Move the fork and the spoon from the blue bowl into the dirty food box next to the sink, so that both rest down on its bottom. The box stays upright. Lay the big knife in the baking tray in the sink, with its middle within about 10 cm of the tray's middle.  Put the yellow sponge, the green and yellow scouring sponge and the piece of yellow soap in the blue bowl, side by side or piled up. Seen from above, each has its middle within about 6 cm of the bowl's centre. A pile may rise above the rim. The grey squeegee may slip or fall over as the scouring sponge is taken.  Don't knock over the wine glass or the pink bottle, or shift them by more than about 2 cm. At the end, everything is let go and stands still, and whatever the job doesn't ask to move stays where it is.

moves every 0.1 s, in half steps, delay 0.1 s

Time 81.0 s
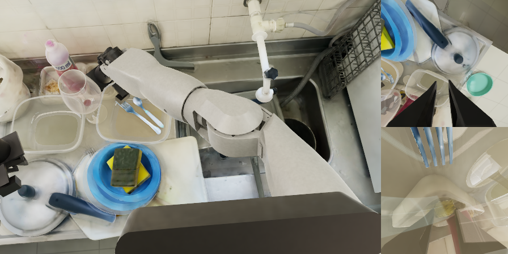C573 R423750363450586508440472425043e527664292 L393707284507599488413500452023e354614196

R507480509e516504505
R515466511
R519454517
R522446528
R518438531
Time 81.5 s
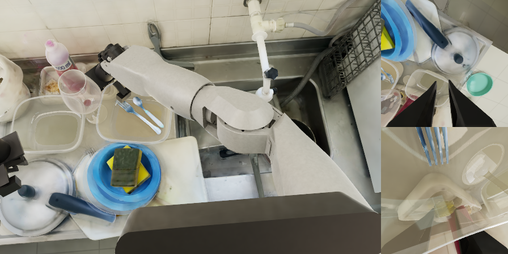C573 R425745363450586507439472426042e532664294 L393707284507599488413500452023e354614196

R514438527
R514442523
R513442521
R509462517
R505482512e507482513
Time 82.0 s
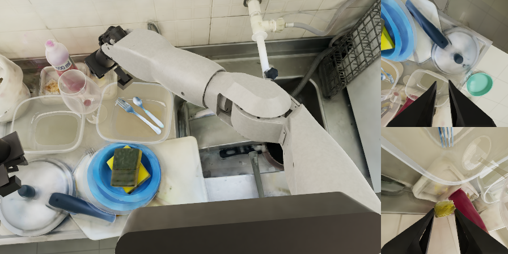C573 R428733368450586508439472426042e539660299 L393707284507599488413500452023e354614196

R502494504e501488508
R500494506
R496488506
R498492504
hold
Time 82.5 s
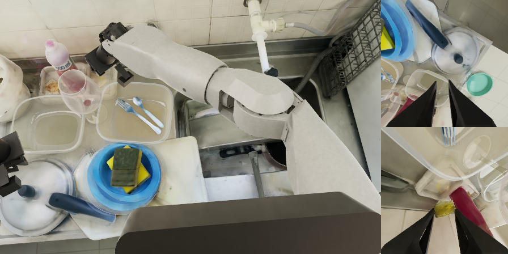C573 R429732369450586508439472426042e540658301 L393707284507599488413500452023e354614196

hold
hold
R523488486
R546478467500502500490
R563476460
R577488461498506498490e611502516
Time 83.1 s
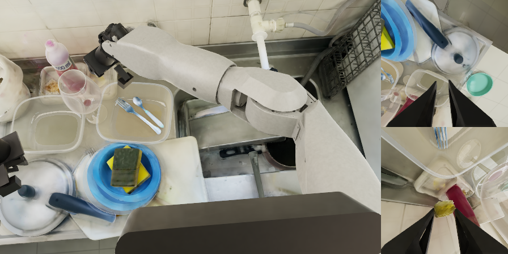C573 R431725365449585509440472425042e549659302 L393707284507599488413500452023e354614196

R575488459498506498490e603490515
R561478456498504500490
R547468455500504500490
R538468449500506498490e566484507
R535480434498504498490e560478508
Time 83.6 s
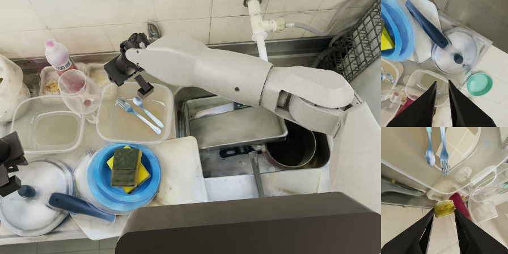C573 R446722356452587511435473429042e570660304 L393707284507599488413500452023e354614196

R531484432498504494490
R523474437500506494490
R515478435500506496490
R511482425498504496490
R512486421498504494490e520498497
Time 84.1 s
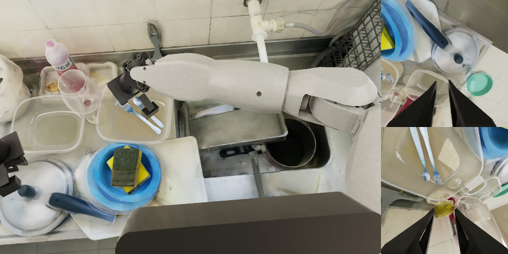C573 R452717340457589514430477432042e580657304 L393707284507599488413500452023e354614196

R512486423498506494490e516500497
R509484426498506496490
R509486426498506496490
R509488426498506494490
R506496422498504494490
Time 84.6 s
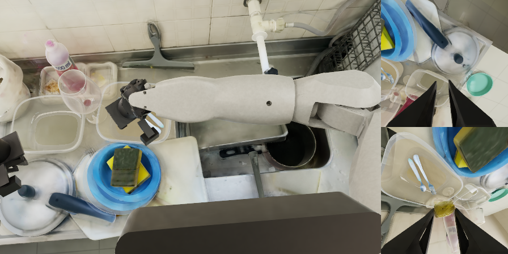C573 R455713321463592516425481437042e583659303 L393707284507599488413500452023e354614196

R500496420498504494490e489540479
R500498422498504494490e486546475
R495510407494504496490
R490504413496504496490
R491502429498504494490
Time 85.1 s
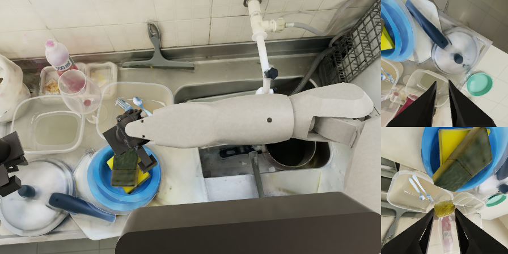C573 R457713303470594517420485442042e582666299 L393707284507599488413500452023e354614196

R490500447e479532480
R491506461e486536477
R497518464498502498490
R500522468
R498516474
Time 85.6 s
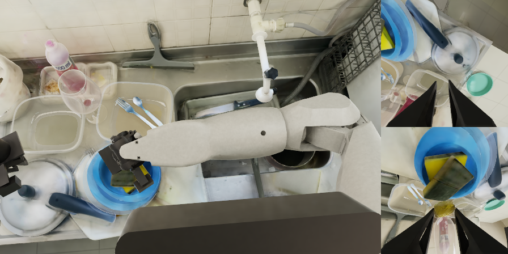C573 R456714293473595518418488444042e578672296 L393707284507599488413500452023e354614196

R494510477
R495508482
R495506484500502500490
R497506484e493518485
R495508482e493520485
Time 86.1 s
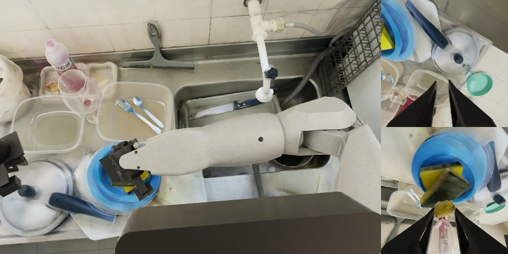C573 R456717289474595518418488445042e577674294 L393707284507599488413500452023e354614196

R497510482
R497504490498498498521
R498500496500498498521
R496498498500500500518
hold
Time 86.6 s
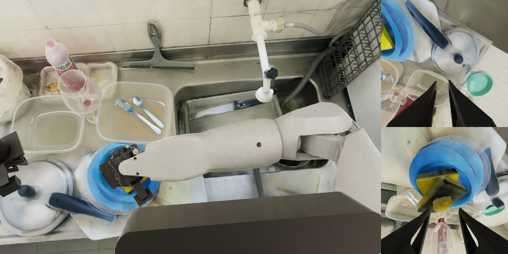C573 R456719286475595517418488444060e576676293 L393707284507599488413500452023e354614196

hold
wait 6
R510460501
R520420501
R524392506
R527394512
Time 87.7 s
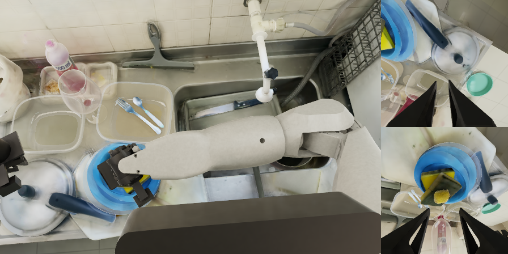C573 R457712285475595516418488444062e576675294 L393707284507599488413500452024e354614196

R520442507
R510482503e507476515
R504504500e505486508
R504506500
R502502504
